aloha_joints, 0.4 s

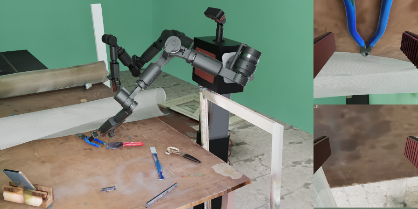R joints -70 61 125 -111 45 143 16, 428 -439 108, -4 -1 -100, 2 -100 1, 86. L joints -31 88 103 -75 77 50 -65, 662 40 40, 39 -64 -66, 85 52 0, 80. Camera 940 1736 842, -32 -88 -34, -94 34 0
[-0.534, 1.536, 1.800, -1.303, 1.349, 0.864, -1.143, 0.93, -1.229, 1.058, 2.176, -1.940, 0.791, 2.502, 0.271, 1.00]

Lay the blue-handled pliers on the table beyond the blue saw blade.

[-0.513, 1.546, 1.797, -1.270, 1.354, 0.853, -1.157, 0.93, -1.231, 1.061, 2.172, -1.940, 0.790, 2.500, 0.272, 1.00]
